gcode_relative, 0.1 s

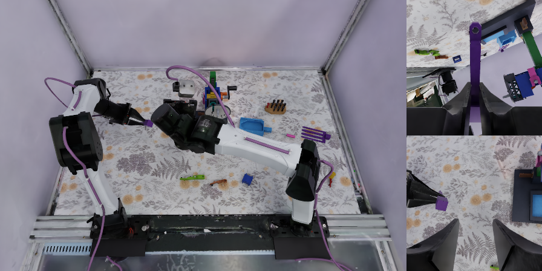R 285 106 277, 88 20 -43, 12 -97 -21, 43. L 351 243 142, 8 -63 -77, 88 -32 35, 10. Camera -192 20 958, 51 0 -86, -1 -100 0

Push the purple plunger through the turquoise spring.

T1 G91 G1 X-0.5 Y10.9 Z-2.4 A0.5 B-1.6 C-0.9 S44.5
T2 G91 G1 X-1.3 Y-6.8 Z5.3 A-2.0 B2.4 C1.3 S0.0
